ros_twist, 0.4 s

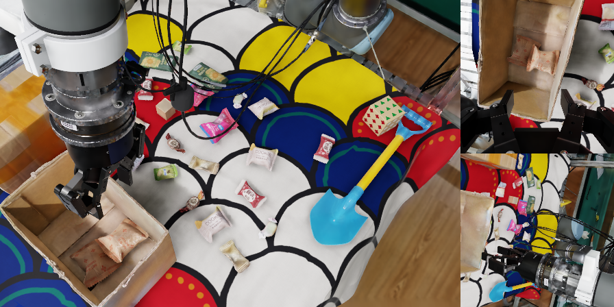R 700 72 223, 17 2 -99, -97 -15 -17, 62. Camera 784 327 744, -41 -28 -87, -62 79 4

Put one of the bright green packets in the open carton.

twist: {linear: {x: -0.202, y: -0.090, z: -0.107}, angular: {x: -0.15, y: -0.04, z: 0.76}}
gripper: {position: 0.055}
